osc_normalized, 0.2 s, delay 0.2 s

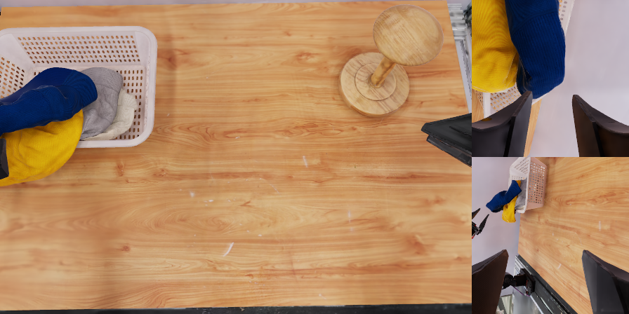R 354 -312 249, 66 69 -30, 11 -48 -87, 80. L 359 381 256, 74 33 -58, 55 20 81, 43. Camera 149 1 823, 28 0 -96, -2 -100 0

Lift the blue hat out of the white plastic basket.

[-0.054, 0.035, 0.034, -0.119, -0.175, 0.106, -0.85, 0.000, 0.000, 0.003, -0.007, -0.004, 0.005, -0.01]
